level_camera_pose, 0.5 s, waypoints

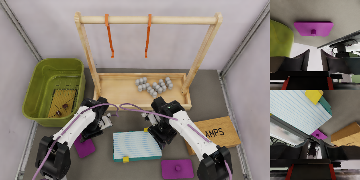R 145 908 236, -13 97 -19, 75 22 62, 43. L -259 933 277, -33 93 -14, 50 5 -86, 43. Camera 1050, 1 86 50, 100 -1 0
R536727309487597481575522562043 L435733319467593486550505414043

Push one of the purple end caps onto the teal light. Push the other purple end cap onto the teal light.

R546729298497596471593513535044 L432746321462590478551500414044
